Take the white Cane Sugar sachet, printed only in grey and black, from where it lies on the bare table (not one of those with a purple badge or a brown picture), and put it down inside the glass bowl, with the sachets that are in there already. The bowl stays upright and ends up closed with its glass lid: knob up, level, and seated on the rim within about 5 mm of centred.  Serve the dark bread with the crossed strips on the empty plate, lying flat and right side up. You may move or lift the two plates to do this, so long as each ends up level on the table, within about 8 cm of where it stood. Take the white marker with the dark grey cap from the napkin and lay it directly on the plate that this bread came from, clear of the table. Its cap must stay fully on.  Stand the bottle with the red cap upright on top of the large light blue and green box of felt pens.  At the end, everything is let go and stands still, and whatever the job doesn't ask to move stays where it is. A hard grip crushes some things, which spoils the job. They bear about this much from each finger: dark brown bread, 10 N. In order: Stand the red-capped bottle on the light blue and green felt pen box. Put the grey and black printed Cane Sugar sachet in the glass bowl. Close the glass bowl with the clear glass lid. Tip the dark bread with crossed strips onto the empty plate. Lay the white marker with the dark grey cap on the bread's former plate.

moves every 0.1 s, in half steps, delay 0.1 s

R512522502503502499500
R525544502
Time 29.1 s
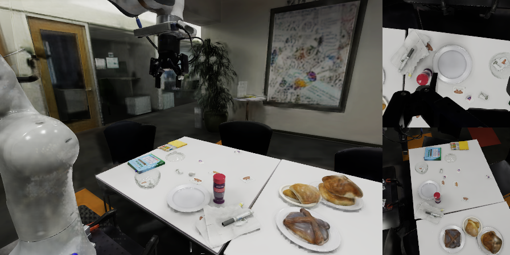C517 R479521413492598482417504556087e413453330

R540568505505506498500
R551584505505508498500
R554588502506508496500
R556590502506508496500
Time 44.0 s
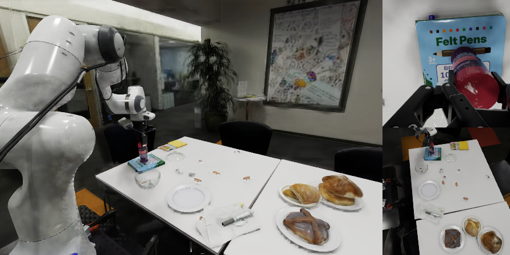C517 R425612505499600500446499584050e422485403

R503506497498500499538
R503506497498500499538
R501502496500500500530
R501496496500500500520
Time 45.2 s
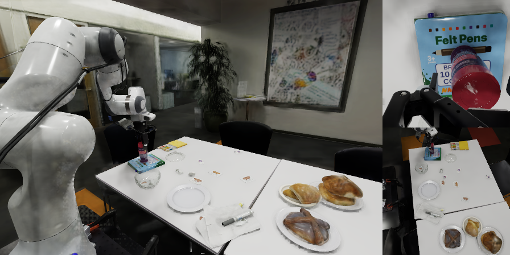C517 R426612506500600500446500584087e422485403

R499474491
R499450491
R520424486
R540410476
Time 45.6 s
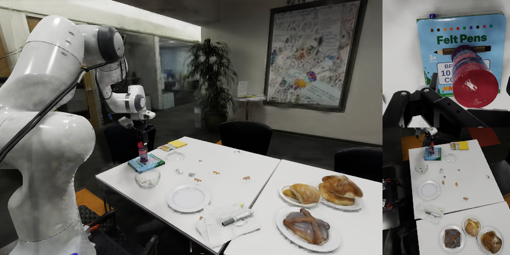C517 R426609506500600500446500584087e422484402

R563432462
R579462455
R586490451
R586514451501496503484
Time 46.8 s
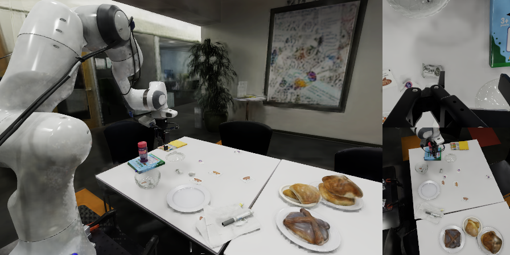C517 R460607487502600496448504585071e432476393

R563566488509496505500
R558562492507496504500
R549554498507496504500
R541546503508496503500
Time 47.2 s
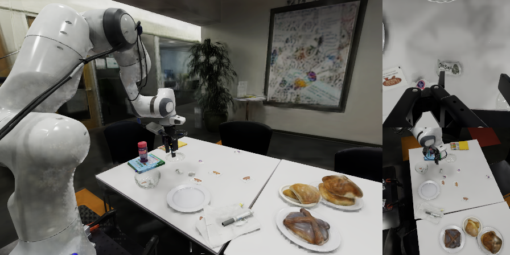C517 R470614482501600496447504585071e437478394

R533540509508498503500
R521530512508498503500
R518528515508498503500
R518524515508496503500
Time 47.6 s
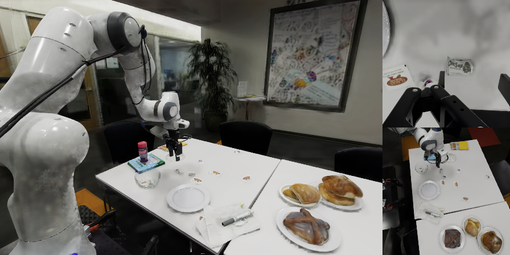C517 R474618480501600496447504585071e439480395

R518524515508496503500
R521526513508498503500
R521526513509498503500
R521528513509498505500
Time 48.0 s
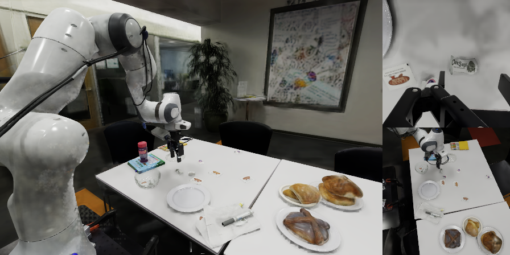C517 R476620479501600496447504585071e440481396

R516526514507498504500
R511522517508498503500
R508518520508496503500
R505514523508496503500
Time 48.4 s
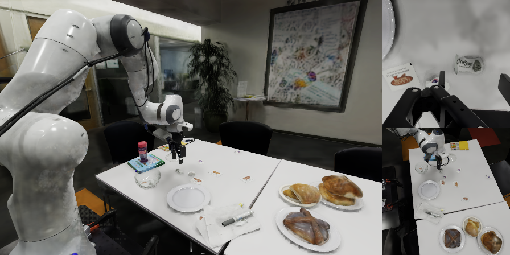C517 R478621478501600496447504585071e441482396

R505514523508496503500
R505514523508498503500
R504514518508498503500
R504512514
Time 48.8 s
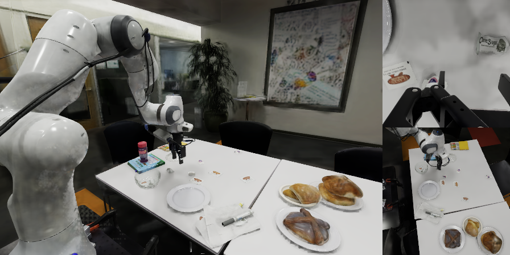C517 R478622479501600498446502584071e441482396

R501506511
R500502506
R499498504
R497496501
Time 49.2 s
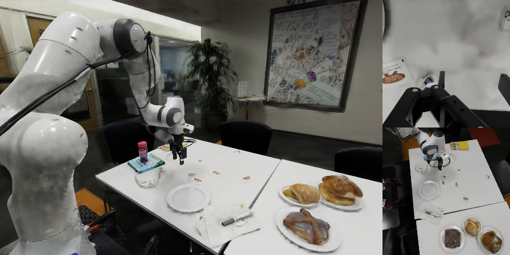C517 R479623481500600500446500584071e442483397

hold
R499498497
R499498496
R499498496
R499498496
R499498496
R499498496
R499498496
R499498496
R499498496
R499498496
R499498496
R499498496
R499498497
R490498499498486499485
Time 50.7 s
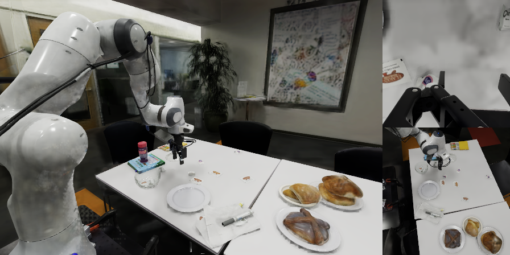C517 R479623481500600501446499584071e442484397

R480498502498470499485
R473498506498456499487
R468498506498448499500
R469496504498446499500
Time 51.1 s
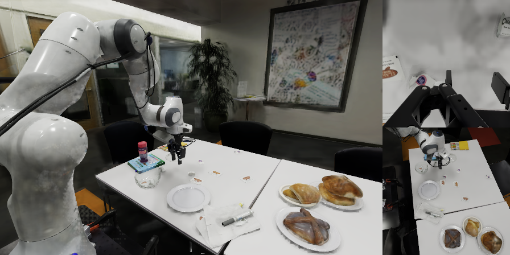C517 R476624482499600501435499576056e442484397

R472496503498444499500
R474496502499444497500
R474496502497442497500
R474496502497442497500
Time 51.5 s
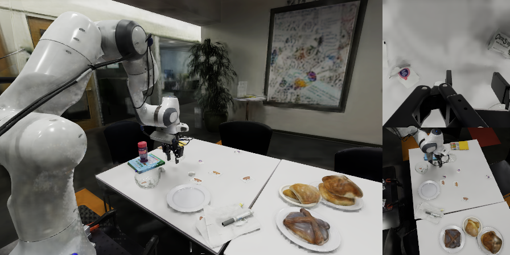C517 R471624484499600501417498556056e442484397

R473496504497442497500
R473496504499444497500
R474496502499444497500
R476496502499444497500
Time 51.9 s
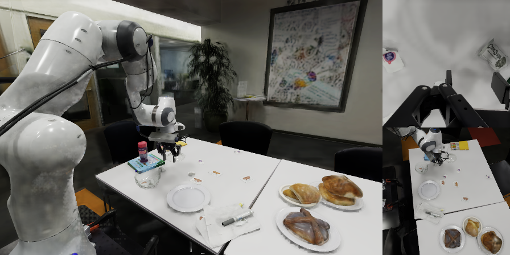C517 R466623485499600501405499531056e443483397

R476496502497442497500
R475496504497442497500
R475498504497442497500
R475498506499444497500
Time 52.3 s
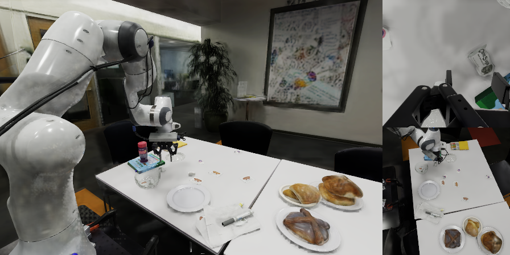C517 R461623486499600501400499504056e443483397

R477498507499444497500
R486500504499460497500
R490502503497464497500
R490504503497466497500
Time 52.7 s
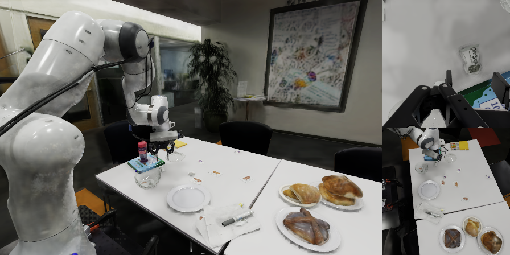C517 R457623487499600501402499480056e443483396

R490504505497464497500
R494504504499472497500
R494504506499472497500
R494506506499470497500
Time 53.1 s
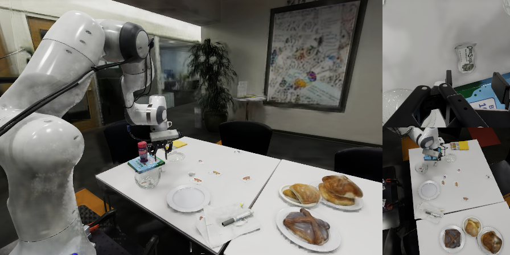C517 R454622488499600500406499465056e443483396

R492506506499470497500
R496508507499478497500
R501508504499486497500
R505508504499492497500
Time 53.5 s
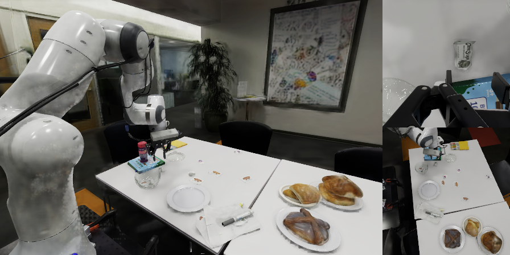C517 R452622488499600501411499454056e444483396

R505508504
R505510504
R505510504
R505508504
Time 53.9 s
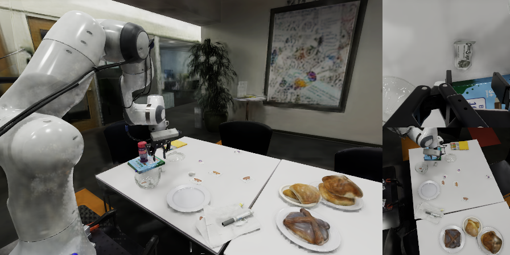C517 R453622488500600501412500452056e444483396

R504506506
R504502508
R502500507
R500500506
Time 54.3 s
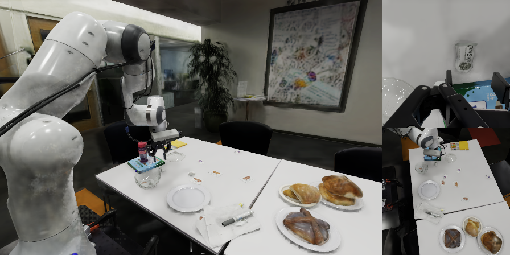C517 R453623488500600500413500451056e444484397

hold
hold
hold
hold
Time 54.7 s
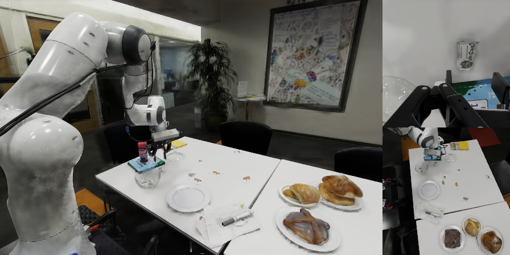C517 R453623489500600500413500451056e445484397

hold
R501504496
R502510494
R502512494
R504516493
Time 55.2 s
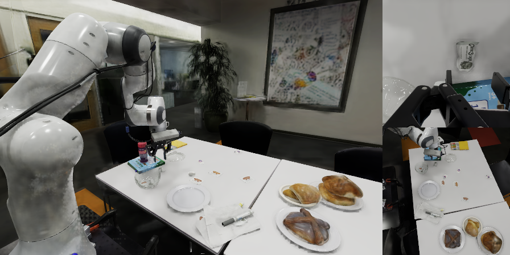C517 R453624488500600500412500452056e445485397

R504518493
R506518494
R508518494
R510520497
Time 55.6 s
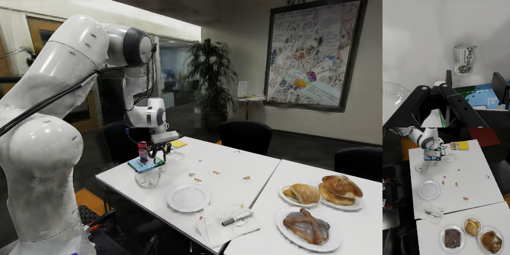C517 R453626487500600498412499452056e445486398

R510518497
R509518499
R509520499
R508518501
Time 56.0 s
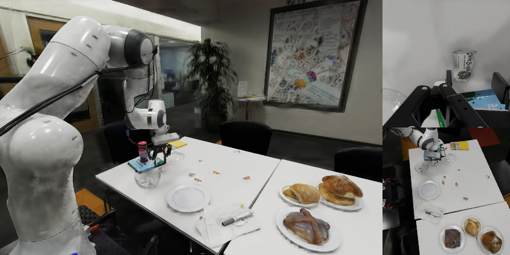C517 R453628486500600498412498452056e446487398

R508520501
R509520499
R508518501
R508520501
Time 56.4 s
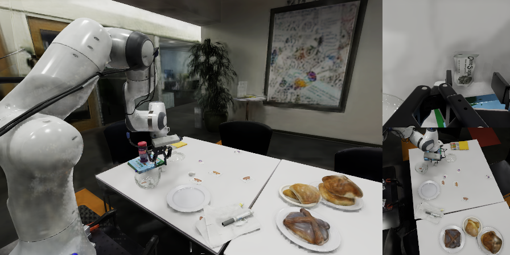C517 R454631485499600498412498452056e446488399

R508520501
R508520503
R508520503
R507520504
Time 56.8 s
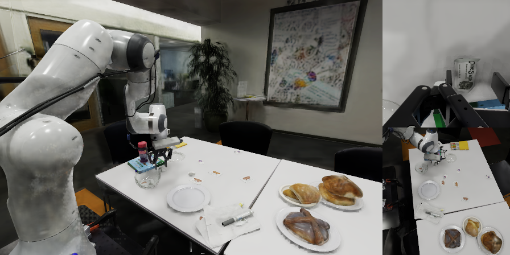C517 R454633485499600498412498452056e447489400

R506518506
R506520506
R506520508
R506520508
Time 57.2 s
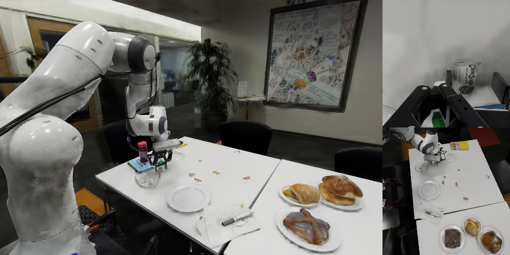C517 R454636484499600498412498452056e447491400

R506518508
R506516508
R505516510
R506516508
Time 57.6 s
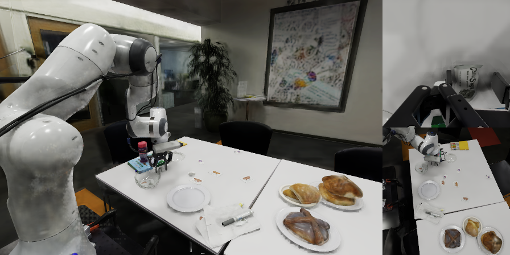C517 R454638484499600498412498452056e448492401

R506520508
R506524508
R506526508
R500500500500500500500
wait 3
R503498503503500499500
R506498506
R506498506504500499460
R504498506504500499460
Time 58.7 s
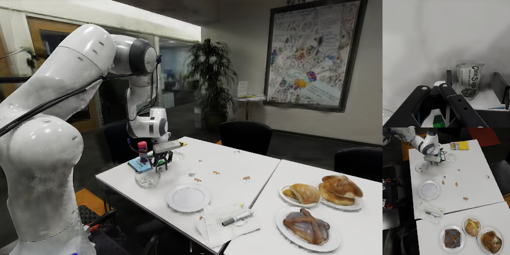C517 R454637485499600498412499452054e447492401

R505498504503500499460
R503500499503500499460
R501502496503500499468
R499502496503500499474
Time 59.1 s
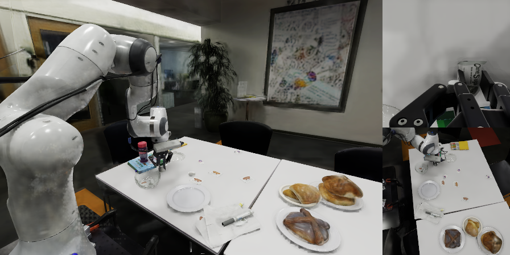C517 R455637486500600499412499452026e447492401

R499502496503500499474
R499502496503500499474
R499502496
R499502496
R499502496
R499502496
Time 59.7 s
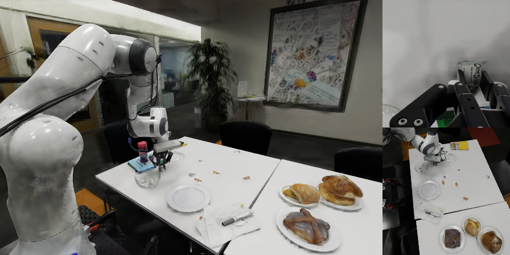C517 R455637486500600499412499452026e447492401

R499502496
R499502496
R499502496
R499502496
R499502496
R499502496
R499502496
R499502496
R501478496
R501456496
R497416490
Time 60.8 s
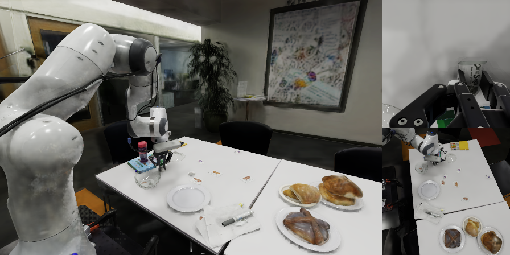C517 R455637486500600500412500452026e447491400

R493378483
R475372449
R458378414
R449410390495500502490
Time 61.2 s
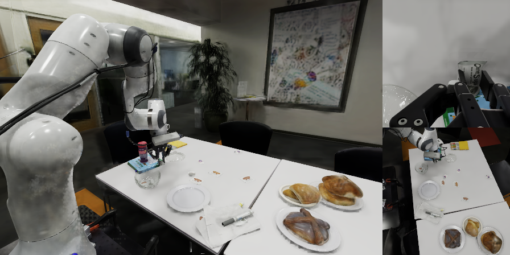C517 R454625486501600502412502452026e445484396

R446436380494502504490
R451454388
R457464403
R464468418
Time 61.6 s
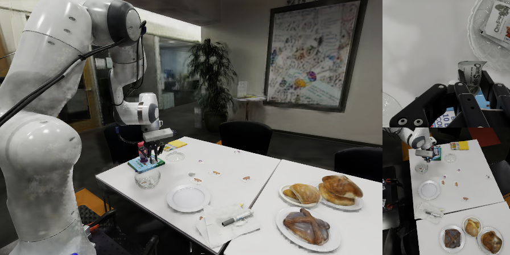C517 R447617471501600499413500451026e440473386

R468470432
R474470445
R479470457
R486472472
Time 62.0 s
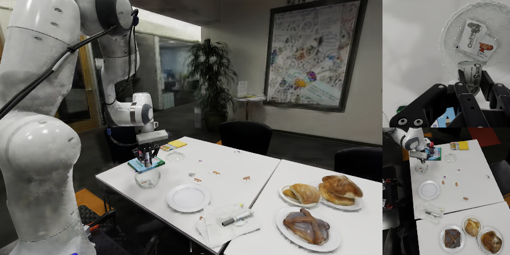C517 R442616461500600499413499451026e437468381

R488474479
R489476483
R489478483
R489478483
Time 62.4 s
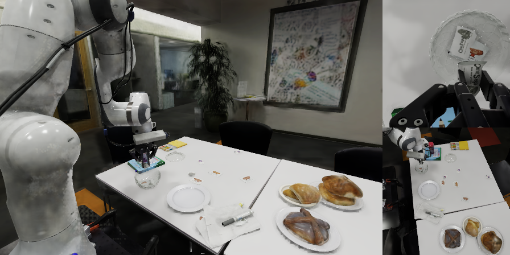C517 R441615457500600499413500452026e436465378

R489478483
R490478486
R492478491
R495480496
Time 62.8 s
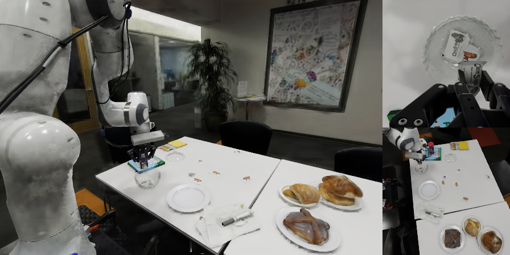C517 R439614455500600499412499452026e435464377

R497480501
R499482504
R499482504
R499482504
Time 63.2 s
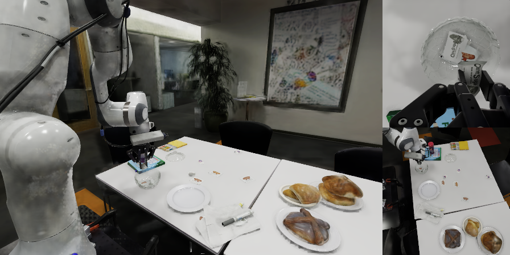C517 R439614454500600499412500452026e434464376

R499484504
R499488502
R500494500
hold
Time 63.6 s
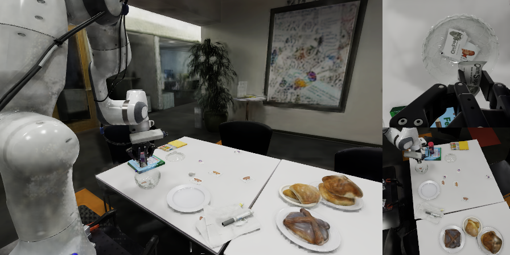C517 R439612455500600500412500453026e434463375

hold
hold
hold
hold
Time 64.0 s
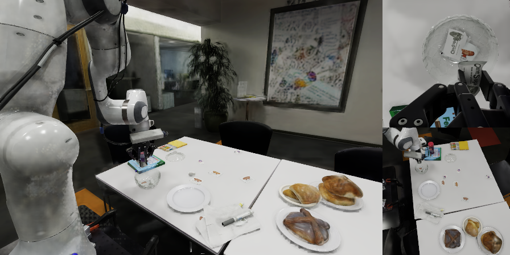C517 R439612455500600500412500452026e434463374

R510524495
R518546489
R523568489
R524580491
R520580496
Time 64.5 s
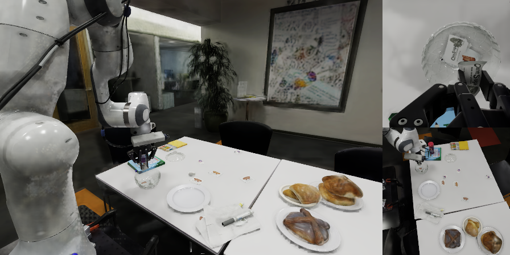C517 R441616452499600500412499453026e435464376

R515572501
R509560505
R504542512
R503534516
